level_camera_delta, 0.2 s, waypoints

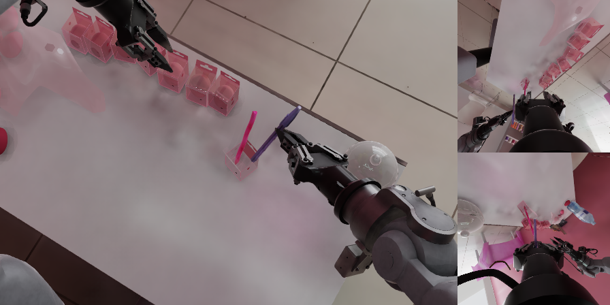R 81 901 329, -50 47 73, -83 -51 -23, 8. L -97 896 454, 47 87 -17, -4 21 98, 39. Camera 1112, 0 95 31, 100 0 0

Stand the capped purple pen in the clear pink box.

R488504507525483480492 L500500500500500500501
